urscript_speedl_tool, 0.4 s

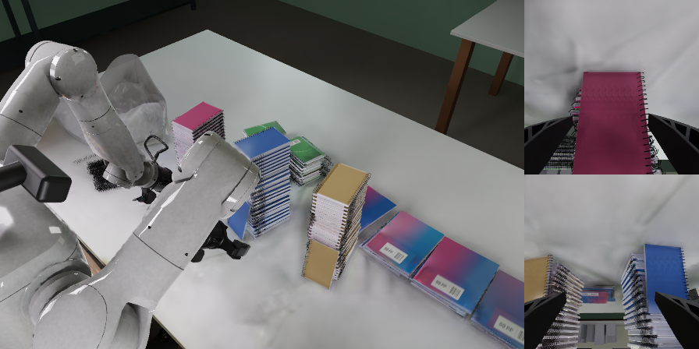R -71 898 779, 52 71 48, -68 1 73, 89. L -253 956 1027, 40 76 52, -80 0 61, 89. Camera 1038, 0 66 75, 100 1 0

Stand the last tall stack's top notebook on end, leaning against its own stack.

speedl(in_tool([0.000, 0.000, 0.000, 0.00, 0.00, 0.00]), a=5) # right
rq_move(0) # right
speedl(in_tool([0.020, -0.001, -0.156, 0.00, -0.09, 0.00]), a=5) # left
rq_move(0) # left
